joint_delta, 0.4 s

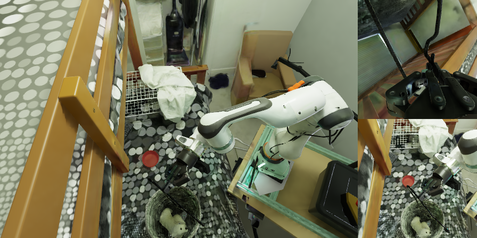R joints 22 -8 30 -124 113 139 -91, 335 599 551, 1 99 -16, -83 10 55, 10. Camera 199 706 1279, 32 -45 -83, -81 -58 0

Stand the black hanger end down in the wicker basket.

R500661488533522484421490
